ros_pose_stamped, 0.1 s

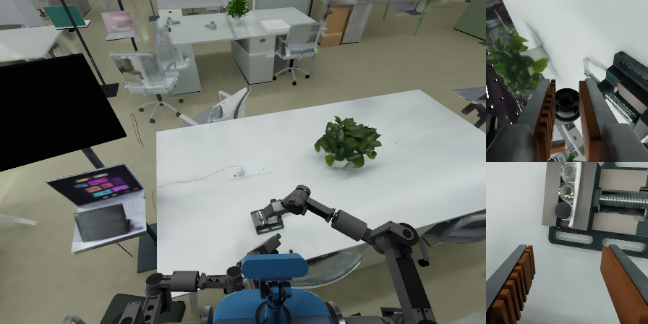R 484 -71 158, 18 31 -93, 33 -91 -24, 34. L 380 -92 130, 62 -68 -39, 2 51 -86, 12. Camera -41 78 1137, 67 -2 -75, -3 -100 0
right_pose: {position: {x: 0.4843, y: -0.0709, z: 0.1580}, orientation: {x: -0.971, y: -0.155, z: -0.115, w: 0.143}}
right_gripper: {position: 0.0345}
left_pose: {position: {x: 0.3801, y: -0.0917, z: 0.1303}, orientation: {x: -0.153, y: 0.820, z: -0.471, w: 0.287}}
left_gripper: {position: 0.0119}

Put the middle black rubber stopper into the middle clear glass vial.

right_pose: {position: {x: 0.4748, y: -0.0756, z: 0.1661}, orientation: {x: -0.973, y: -0.143, z: -0.081, w: 0.164}}
right_gripper: {position: 0.0340}
left_pose: {position: {x: 0.3791, y: -0.0911, z: 0.1349}, orientation: {x: -0.114, y: 0.819, z: -0.466, w: 0.315}}
left_gripper: {position: 0.0084}
